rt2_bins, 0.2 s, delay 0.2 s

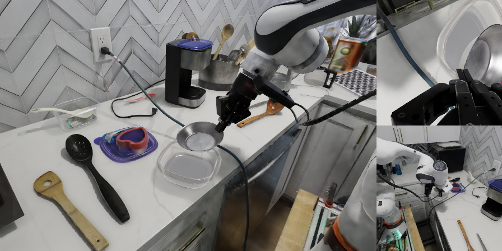R 395 -18 117, 23 43 -87, 44 75 49, 3. Camera 152 509 476, 47 -70 -53, -80 -59 6

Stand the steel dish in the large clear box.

0 128 133 128 128 128 128 255
